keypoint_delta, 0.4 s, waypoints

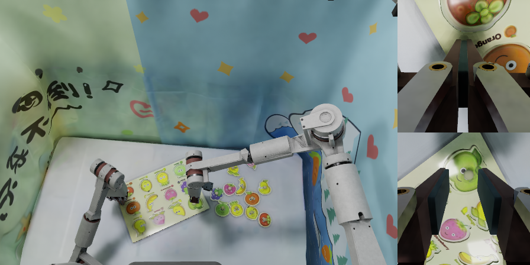R -33 1173 404, 0 100 -1, -16 -1 -99, 24. L -309 1232 405, 1 100 0, 100 -1 -4, 0. Camera 1252, -2 87 49, 100 2 0

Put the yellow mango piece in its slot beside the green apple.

R505500506475500502526500499 L500500500500500500500500500
